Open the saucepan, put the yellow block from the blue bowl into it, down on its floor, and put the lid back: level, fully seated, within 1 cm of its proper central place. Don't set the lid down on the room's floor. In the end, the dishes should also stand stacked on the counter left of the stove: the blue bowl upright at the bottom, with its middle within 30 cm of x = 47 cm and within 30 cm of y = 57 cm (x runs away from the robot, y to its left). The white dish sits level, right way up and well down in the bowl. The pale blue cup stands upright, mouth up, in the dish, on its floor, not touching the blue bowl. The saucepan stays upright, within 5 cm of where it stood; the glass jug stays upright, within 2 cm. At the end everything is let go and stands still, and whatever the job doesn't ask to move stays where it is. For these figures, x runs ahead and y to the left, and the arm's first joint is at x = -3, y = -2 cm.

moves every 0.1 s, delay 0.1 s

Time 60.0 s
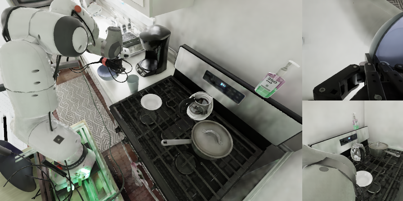C551 R437680451486599505411485544006e427549350

R507520511501497499494
R507515510
R506508510
R506504509
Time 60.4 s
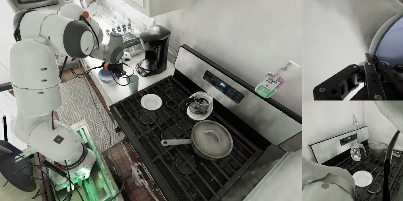C551 R437686452486599505410485542006e429552353

R506503508
R506503508
R506503507
R506503507
R505503506
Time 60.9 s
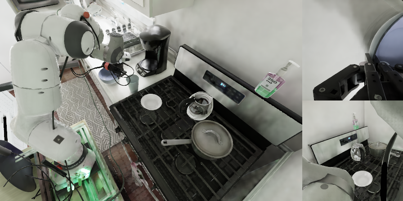C551 R437686453486599506410485541006e429552354

R504503504
R502503502
R501503500
R499503499
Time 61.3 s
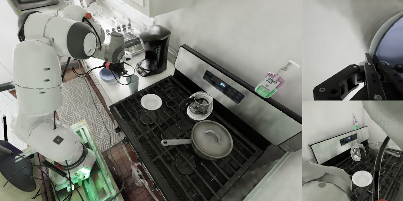C551 R438686454487599506410485541006e430553354

R499503499
R499503498
R499502498499501500524
R499502498499501500524
R499502498499501500523
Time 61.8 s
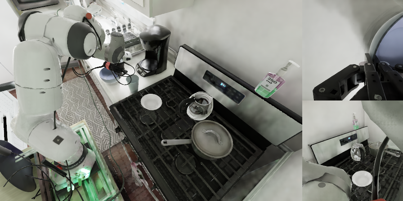C551 R438686454487599506410485541011e431553355

R499499500500501500514
R501485500500501500505
R503473499
R502450498501505501500
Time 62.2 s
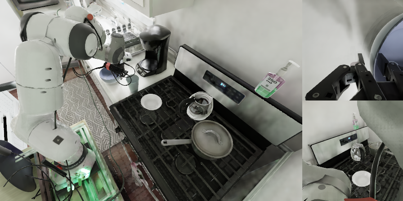C551 R439687455486599506410485541030e431554355

R501430494502509502500
R500412488504514504500
R500403481505517505500
R506416463505519506500
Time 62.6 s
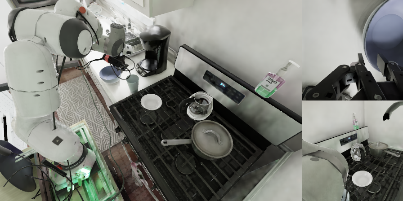C551 R442666458486598513416481550030e428547346

R513434447505521506500
R524464427505521506500
R532486413506521506500
R538502407507520505500
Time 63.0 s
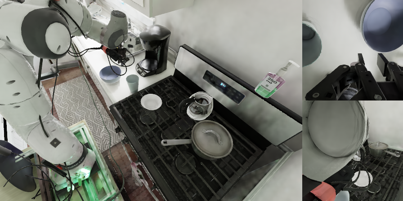C551 R450651445483596521430473566030e423538331

R541510405508519504500
R542512406508518504500
R541511408508518503500
R540509411509518503500
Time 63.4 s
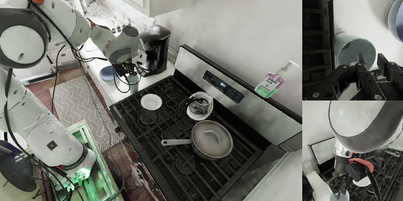C551 R467656421483594530447466578030e420534319

R540508413509517502500
R539508415509517502500
R540509416509517502500
R539509419509517502500
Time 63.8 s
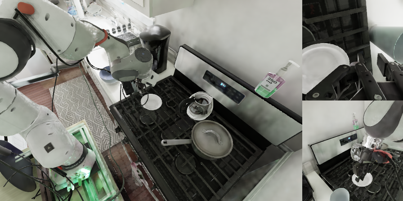C551 R484661396486591538465459584030e419533312

R538509422510517502500
R532507433509515502500
R527505443508513502500
R517510465508510502500
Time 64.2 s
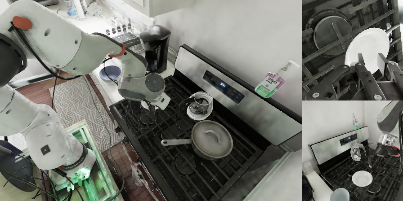C551 R497665376492589545480454587030e421532308

R510515482508509503500
R502520498507507503500
R498522507505505502500
R499515508503503500500
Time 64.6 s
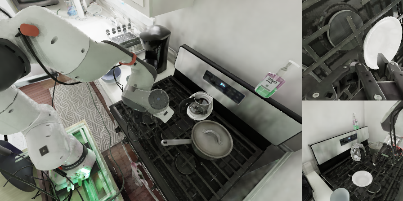C551 R501670369494586551492449586030e424533309

R501507507
R501501506
R501498505502500498500
R501498504502500498500
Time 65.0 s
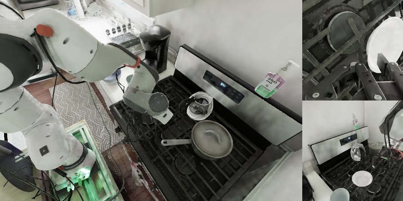C551 R501672370493586551493449586030e427534311

R500498503502500498500
R500499502
hold
hold
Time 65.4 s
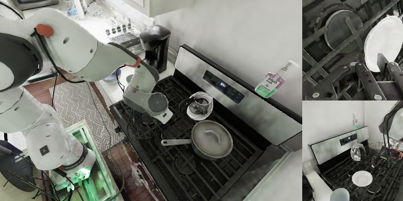C551 R501672371494585552492448585030e427534311

R499500498
R499500498
R498500498
R498500499
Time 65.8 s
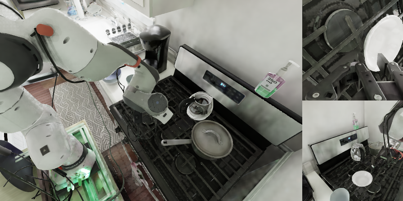C551 R502672371495585552492447585030e427534311

R498500499
hold
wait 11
R499507505
R500515510
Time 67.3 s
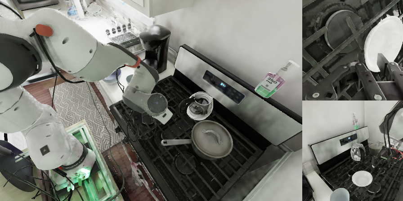C551 R501672371495585552492447585030e427534311

R500526516
R500536520
R502537519
R505534518
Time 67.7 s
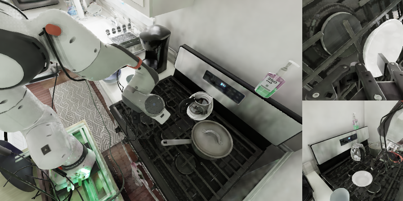C551 R499676374496584554492446584030e429535314

R508525513
R509517509
R509510507
R508507506
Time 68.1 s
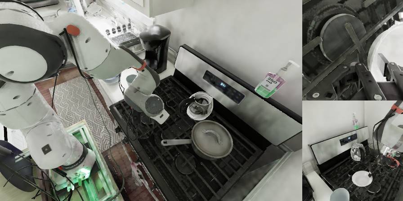C551 R499682377495585553492447585030e434537319

R507506506
R506506505
R505507504
R503506503
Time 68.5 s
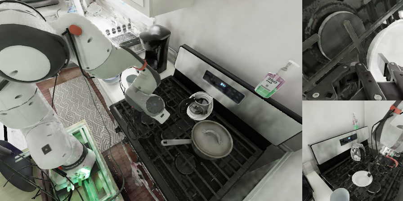C551 R500683378495585553492447585030e435537320

R502504501
R502502500
R501499499
R501498498
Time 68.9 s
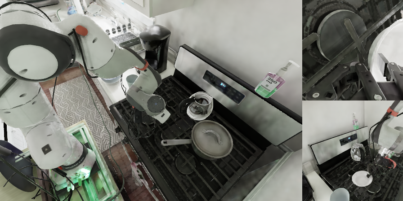C551 R500684379495585552492448585030e436538321

R500497498
R499497499
R498497500
R498497501
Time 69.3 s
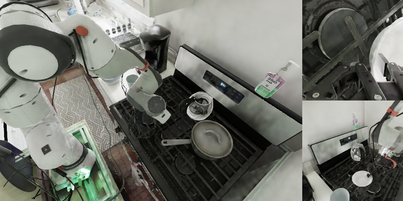C551 R501684378495585552492448585030e436538321

R498497500
R498497500
R499497500
R498498500
R498498499
R498499499
R497500499
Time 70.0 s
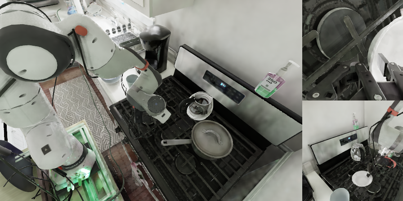C551 R501683378495585552492447585030e436538321

R497500499
R498500499
hold
hold
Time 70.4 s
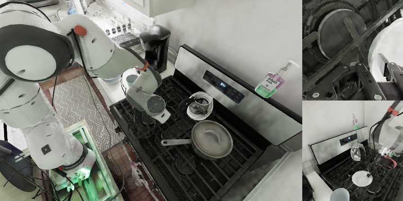C551 R501684378495585552492447585030e436538321

hold
hold
R500500500501500500470
R500500500501500500470
R500500500501500500473
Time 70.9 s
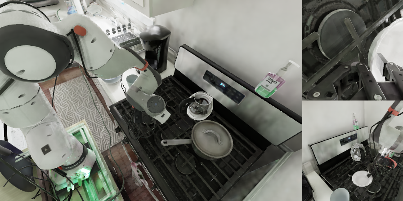C551 R501684378495585552492447585017e436538321

R500500501501500500483
R500500501501499500491
R499501501500499500492
R500501501500500500492
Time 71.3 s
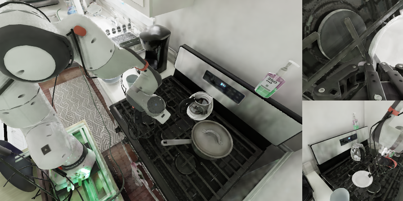C551 R500683378495585553492447584008e435538320

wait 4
R500490500
R500480500
R500457500499497500492
R499436499498494500493
R495417501498491499493
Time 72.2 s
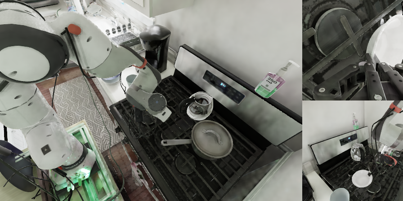C551 R501676379493585552488448584006e431536316

R491406502498489499494
R479414513498488499494
R470427523497488499494
R458453541496488499494
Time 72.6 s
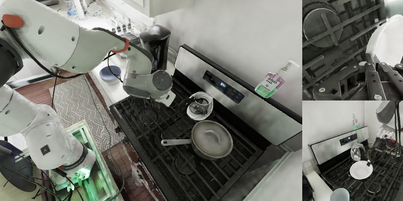C551 R498654382488586550476448582006e419532306

R449475555494487499494
R444492565494487499494
R442502569493488499494
R446505570494488498494
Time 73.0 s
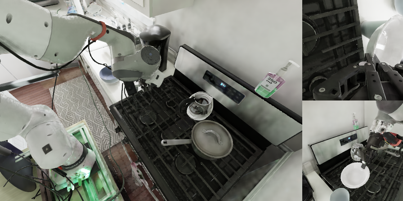C551 R478645399480587545461451578006e411532304

R451506572494489497494
R454507575495489497494
R455507577495489497494
R455508579495489497494
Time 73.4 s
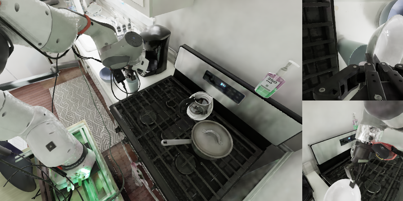C551 R461646416476589539450454573006e412532308

R455508581496490497494
R454512582496489498494
R454515583496489498494
R460531576496488498494
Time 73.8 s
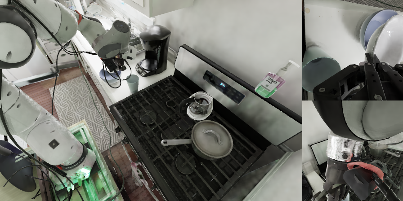C551 R441648437472591531437459565006e417534321

R467545569496487497494
R480562553497488498494
R490573540497489498494
R499570529498492498494
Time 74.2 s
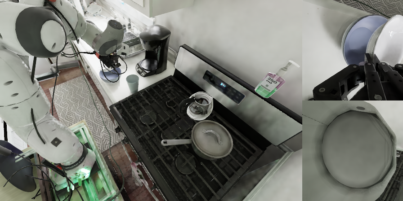C551 R430662450470593523427462557006e423540336

R503562522499493498494
R503546519500495498494
R503533517501497498494
R502523516502498498494
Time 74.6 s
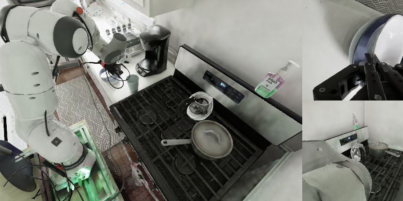C551 R430679452469593519424463554006e429547347

R501518514502499497494
R500512513
R500507512
R500504512
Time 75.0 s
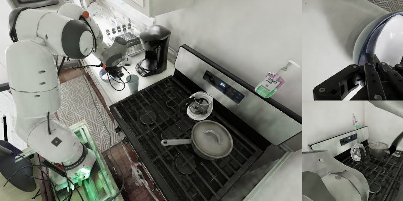C551 R430683453469593519424463554006e430549350

R500502511
R500502511
R500502511
R500503509
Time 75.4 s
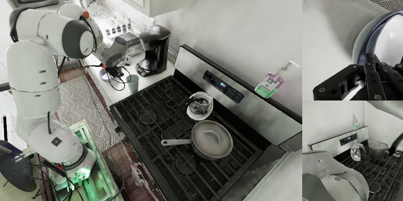C551 R430683454470593520423464553006e430550350

R500503507
R501503504
R501502501
R501502499
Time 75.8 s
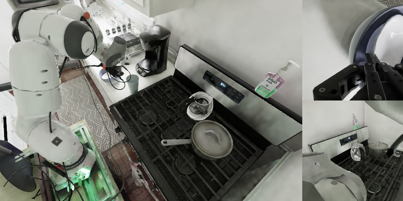C551 R430683456470593521422464552006e430551351

R501502498
R501502498
R501502498
R501502498
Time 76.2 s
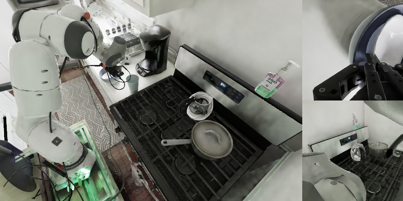C551 R430683456470593521423464553006e430551351

R501502498
R501501498499500500514
R501501498499500500513
R501501498499500500512
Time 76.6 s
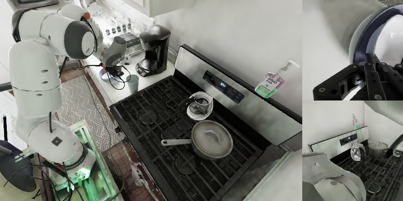C551 R431684456471593520423464553015e431551351

hold
R502486499
R504476497
R506455494500497499500
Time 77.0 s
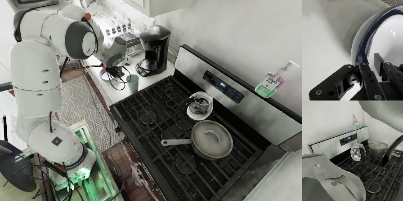C551 R431684456471594521423465553018e430550351

R506436491499495499500
R510420485497492497500
R515413479496489495500
R531428467495487494500
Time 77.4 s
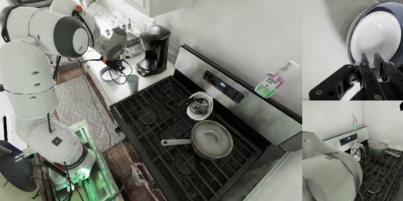C551 R435666456473595518418468548018e428545344

R544445457494487493500
R558472447494486494500
R567491442495485494500
R568502442496485495500
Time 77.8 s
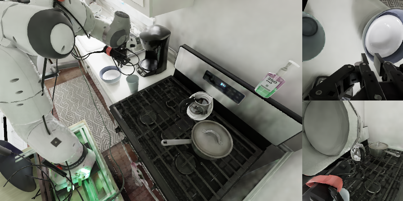C551 R452654445481598511411478540018e426540336

R565507442496485496500
R552505449496486497500
R542503456497488497500
R528500467498490499500
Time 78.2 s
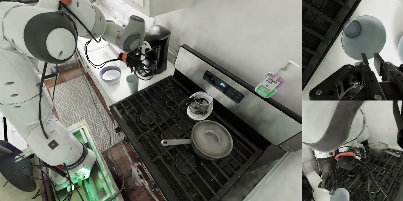C551 R474657431486599506406485532018e430540333

R518499475498491500500
R507497483499493501500
R500496488499494501500
R496496491500495501500
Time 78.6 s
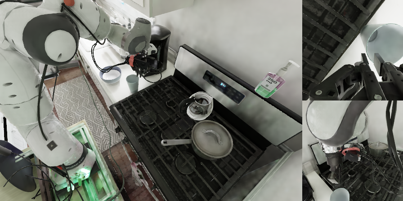C551 R480658427488599504405487529018e431540333

R495496492500495502500
R495496492500495502500
R495496493500496502500
R495496493500497502500
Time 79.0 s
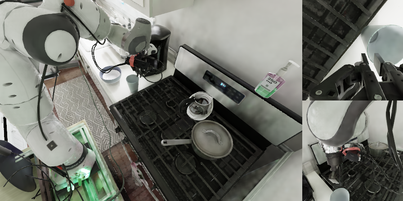C551 R480658427488599504404487526018e431540332

R495495495
R496496497
R496497499
R497498501
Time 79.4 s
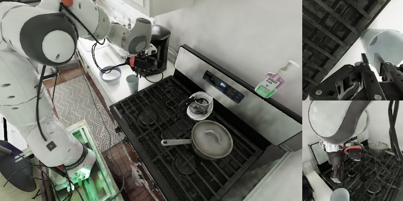C551 R479657425487599503404487524018e431540331

R498500501
hold
hold
hold
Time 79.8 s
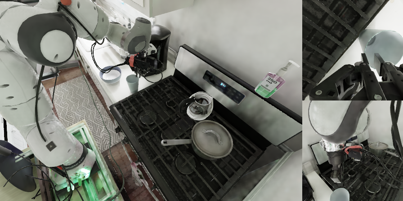C551 R478657425486599503404486525018e430539331

hold
R500510502500500500513
R499519502500500500513
R497531503500500499511
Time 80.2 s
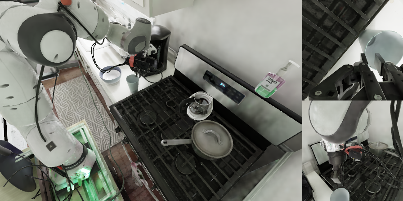C551 R478657425486599503404485525025e431539331

R498540506
R499539508
R500535508
R502523508
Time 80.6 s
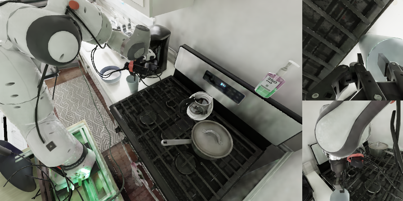C551 R476667424485599502404485525032e432541334

R503513508
R504507508
R504504507
R503504506
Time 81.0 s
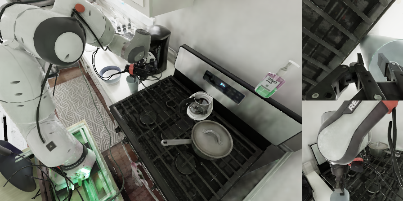C551 R476669425486599503404485525032e434542335

R502504504
R501503503
R502502501
R503501500
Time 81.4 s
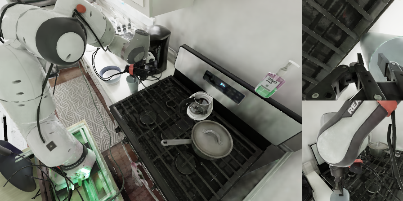C551 R476671426486599504404486524032e434542336

R503500500
R503499500
hold
hold
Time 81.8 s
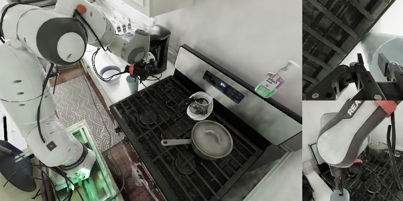C551 R477671426487599504404486524032e434543336

hold
hold
hold
hold
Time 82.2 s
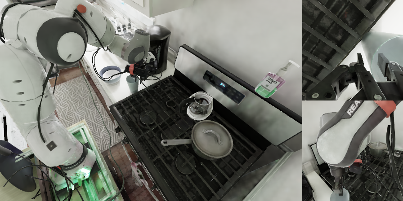C551 R477671426487599504404487525032e434543336

hold
R499500499500500501468
R499500499500500501468
R499500499500500501471
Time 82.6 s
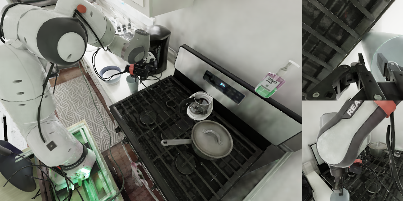C551 R477671426487599504404487525019e434543336

R499499499500500501480
R499499499500500501490
hold
hold
